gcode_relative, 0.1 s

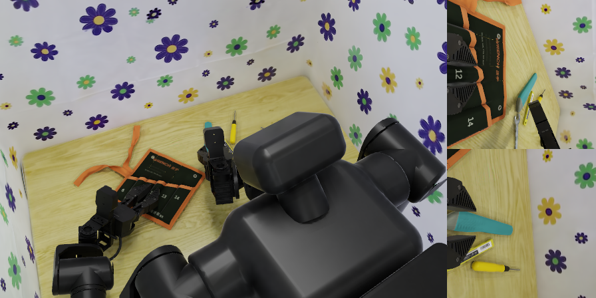R 459 -91 57, 76 -28 -58, -34 -94 0, 32. L 437 120 35, 45 -80 -41, -87 -49 0, 22. Camera -203 281 1108, 50 -31 -81, -53 -85 0

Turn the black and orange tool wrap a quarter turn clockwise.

T1 G91 G1 X1.3 Y1.1 Z0.0 A-0.1 B-0.3 C-2.2 S45.5
T2 G91 G1 X-1.0 Y-3.6 Z0.4 A0.0 B-0.1 C-3.9 S10.6
